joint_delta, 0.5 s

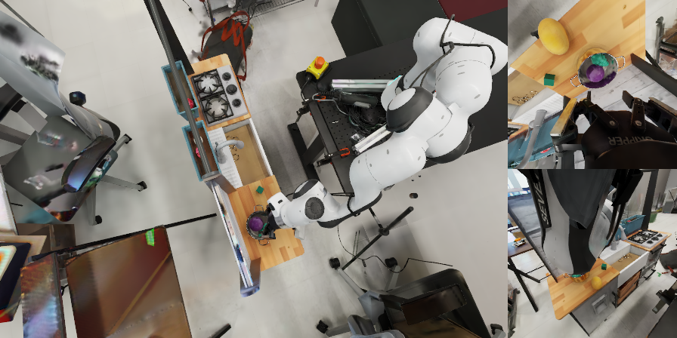R joints 46 65 -21 -88 13 174 56, 698 329 147, 46 1 -89, 42 87 23, 74. Camera 733 306 1244, -6 -19 -98, -96 29 0

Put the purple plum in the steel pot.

R510490492480504510503499
